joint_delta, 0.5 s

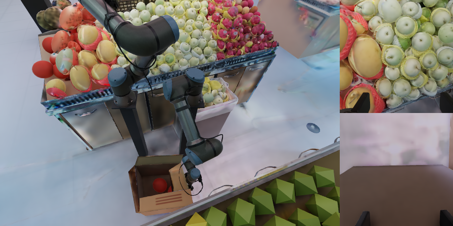R joints -246 -214 -67 9 82 -80, -405 -235 326, -3 11 -99, -97 -25 0, 87. L joints -45 -53 -110 -86 72 41, 367 296 1469, 47 1 -88, 1 -100 0, 88. Camera -745 -70 1891, 59 -1 -80, -1 -100 0

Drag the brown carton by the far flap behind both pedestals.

R444501501504494447501 L500500500500500500501
